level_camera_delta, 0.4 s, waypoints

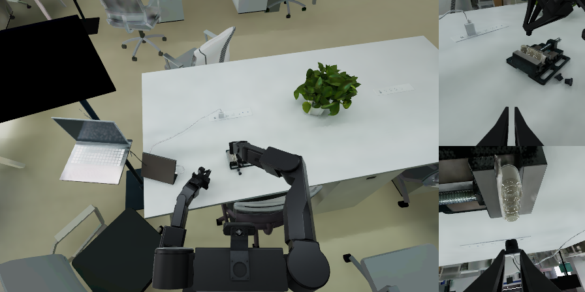R 69 1149 741, -22 79 57, -97 -14 -19, 16. L -73 1179 598, 53 30 79, 83 0 -55, 6. Camera 1257, -1 84 55, 100 1 0

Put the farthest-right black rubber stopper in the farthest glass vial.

R493522495502499499496 L500500500500500500501
